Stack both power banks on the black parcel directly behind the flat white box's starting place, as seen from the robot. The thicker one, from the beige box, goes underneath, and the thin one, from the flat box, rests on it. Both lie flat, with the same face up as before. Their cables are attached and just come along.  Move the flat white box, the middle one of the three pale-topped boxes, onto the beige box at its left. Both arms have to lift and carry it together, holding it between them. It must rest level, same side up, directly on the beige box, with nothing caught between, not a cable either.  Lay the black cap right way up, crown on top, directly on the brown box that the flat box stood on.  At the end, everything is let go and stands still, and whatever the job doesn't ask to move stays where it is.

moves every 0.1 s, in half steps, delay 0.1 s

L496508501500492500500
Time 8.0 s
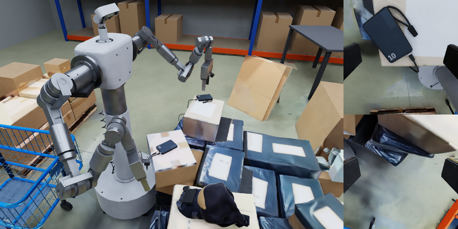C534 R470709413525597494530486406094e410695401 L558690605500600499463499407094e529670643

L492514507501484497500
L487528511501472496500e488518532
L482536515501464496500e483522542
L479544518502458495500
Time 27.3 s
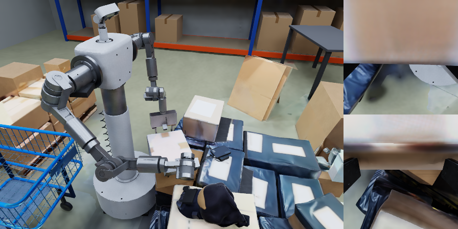C534 R506741453489587548597499524094e440686417 L487744532503600493403501476094e478705603

L501498491
L500498494
L500498494
L502498493
L502500493
L500500494
L500498494
R499484503 L502482493
R501468502 L501468491
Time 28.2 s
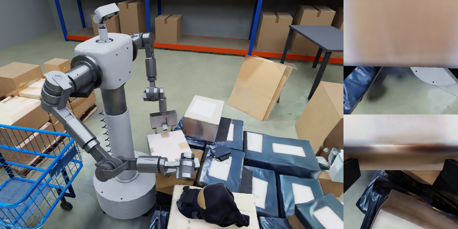C534 R506740453489587548597499524094e440686417 L487743532502600494403501476094e476705601

R501442502 L502442493
R499422504 L500422494
R503402501500502500500 L515400495496504499500
R504386501500506500500 L528384496496508499500
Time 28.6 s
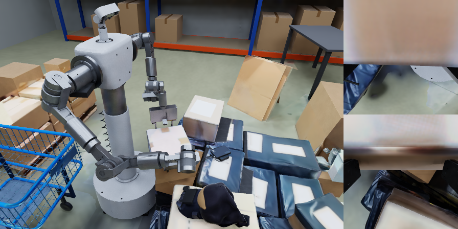C534 R506728453488587548597500523094e443683416 L488730532502600494403501477094e479700595

R511384500502514499500 L559382498498516501500
R517388500502522499500 L582386498498522501500e612414475
R520392501501524497500e530470513 L595388498497526499500e632402495
R520392503501526497500e532468518 L602390500497528499500
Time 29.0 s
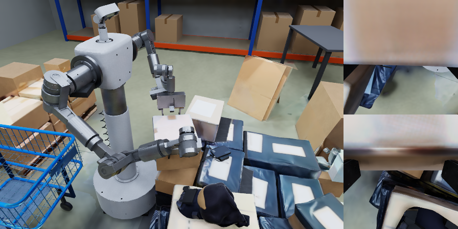C534 R509704452495587549600501509094e448676415 L501707532500600493400500490094e494686587

R517404507502524499500 L592400495497524499500
R515414507501520497500 L578412493497520499500e595400515
R511438507501514497500 L555436493497514499500e582418528
R508460506501506497500 L539456497497508499500
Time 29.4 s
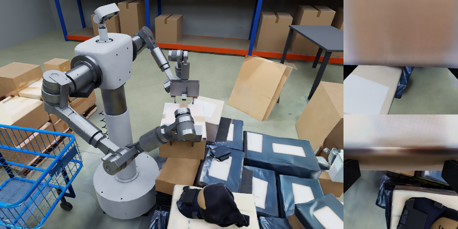C534 R512685452504587549600500491094e454669417 L519689533500600493400500508094e514668588

R504480505 L517480494
R501494504 L504494494e513488506
R499498504 L500498494e509492507
R499498504 L500498494
